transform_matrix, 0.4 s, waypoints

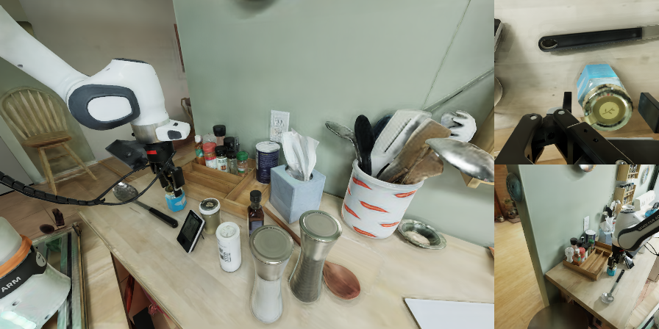R 351 20 76, 1 0 -100, -18 98 0, 70. Camera 243 -482 424, 54 67 -51, 77 -64 -3
matrix: -0.983 -0.181 0.009 0.351 -0.181 0.983 -0.002 0.020 -0.008 -0.004 -1.000 0.076; gripper: 0.070

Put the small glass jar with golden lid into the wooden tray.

matrix: -0.984 -0.179 0.001 0.355 -0.179 0.984 0.000 0.022 -0.001 0.000 -1.000 0.074
